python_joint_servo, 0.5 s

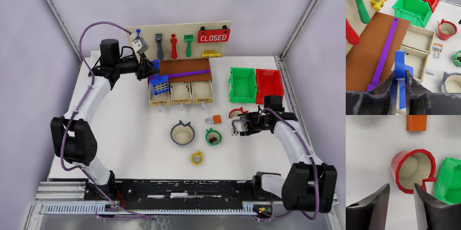R joints -5 68 43 -43 -31 -102, 268 -264 97, 35 50 -80, 88 12 46, 36. L joints -9 96 85 -15 57 19, 419 102 282, 34 -91 -25, -93 -37 7, 9. Camera -166 14 957, 49 3 -87, 1 -100 -3
right.servo_j([-0.081, 1.186, 0.749, -0.746, -0.541, -1.778])
right.gripper.move(0.036)
left.servo_j([-0.161, 1.679, 1.478, -0.263, 0.990, 0.340])
left.gripper.move(0.009)

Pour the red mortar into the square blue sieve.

left.servo_j([-0.144, 1.693, 1.486, -0.301, 1.038, 0.323])
left.gripper.move(0.000)
